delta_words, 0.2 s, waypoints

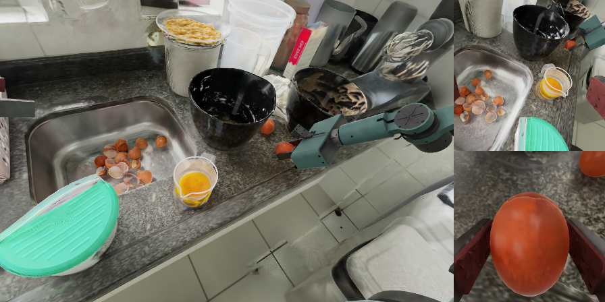R 242 426 371, -40 84 36, 61 -5 79, 46. L -226 197 206, 62 49 61, 77 -23 -60, 86. Base. Head -26 55. Camera 493, 14 77 62, 98 -18 0

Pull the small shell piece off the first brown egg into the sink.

R up 2 near 1 close 2 B500500500 E500499
